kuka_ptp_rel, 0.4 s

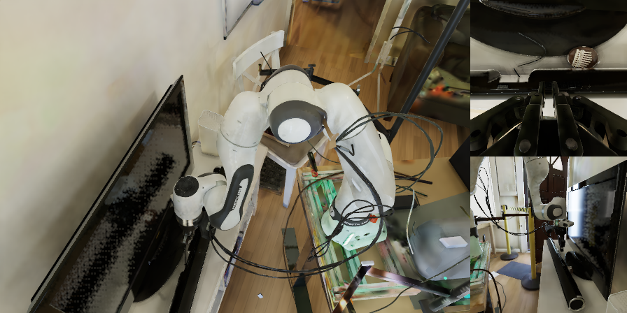R joints -16 34 10 -128 -29 166 38, 25 543 129, 2 8 -100, 95 -30 -1, 13. Camera -472 417 1223, 62 -5 -79, -8 -100 0

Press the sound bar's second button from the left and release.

PTP_REL {A1 -5.09, A2 -18.99, A3 8.56, A4 -16.25, A5 11.56, A6 -1.93, A7 -6.35}
GRIP(57.5)
